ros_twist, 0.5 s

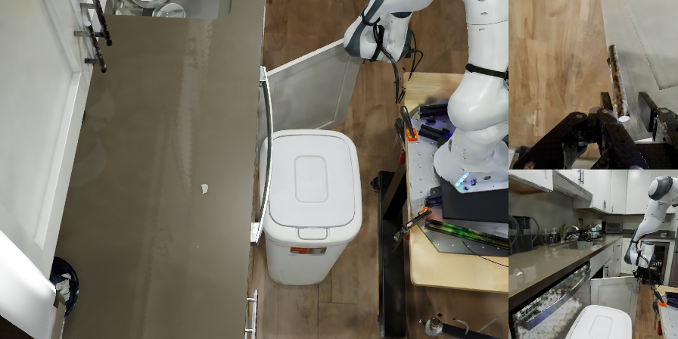R 229 -483 -231, 8 -36 -93, 98 21 0, 32. Camera 525 849 1403, 3 -45 -89, -100 -8 1

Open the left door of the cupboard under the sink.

twist: {linear: {x: -0.014, y: 0.069, z: 0.175}, angular: {x: 0.00, y: 0.00, z: 0.00}}
gripper: {position: 0.076}
